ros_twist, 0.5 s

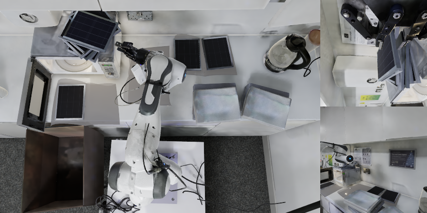R 523 189 411, 45 87 -17, -8 -15 -98, 34. Camera -14 3 1410, 25 -1 -97, 3 -100 2

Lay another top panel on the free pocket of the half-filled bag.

twist: {linear: {x: 0.027, y: 0.046, z: -0.071}, angular: {x: 0.25, y: -0.13, z: 0.14}}
gripper: {position: 0.033}
